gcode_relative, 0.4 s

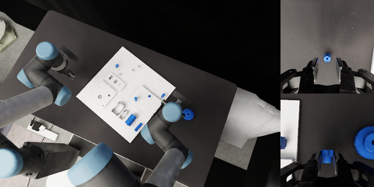R 514 -315 39, 26 -6 -96, -25 -97 0, 19. L 471 259 53, 0 0 -100, -30 -96 0, 30. Camera 269 -231 1130, 22 9 -97, 39 -92 0

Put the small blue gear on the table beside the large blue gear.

T1 G91 G1 X4.1 Y-1.3 Z0.5 A3.8 B14.3 C0.3 S0.0
T2 G91 G1 X0.0 Y0.0 Z0.0 A0.0 B0.0 C0.0 S30.1
